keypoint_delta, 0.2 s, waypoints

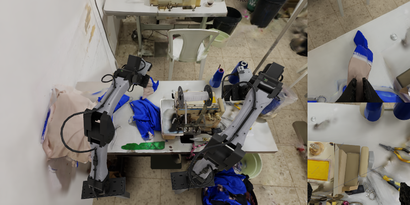R 348 636 436, -5 83 56, 100 1 8, 94. L -57 754 609, 35 77 53, 86 -4 -51, 9. Camera 946, -1 85 52, 100 2 0

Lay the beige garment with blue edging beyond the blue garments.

R527508528494470533494471538 L478550526487499511502497502
